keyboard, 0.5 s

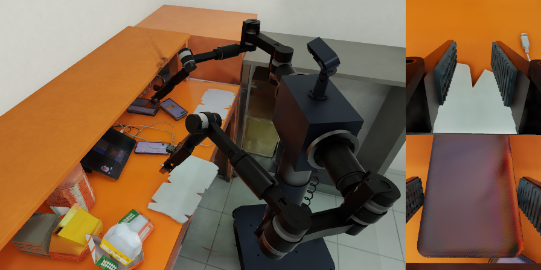R -295 896 1297, -68 71 17, 26 2 97, 78. L -151 844 771, -54 82 19, 33 0 94, 32. Base. Camera 945, 0 66 75, 100 0 0

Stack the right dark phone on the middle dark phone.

R> a2 f20 s14 i1 x14 L> z2 B 0 0 0.6
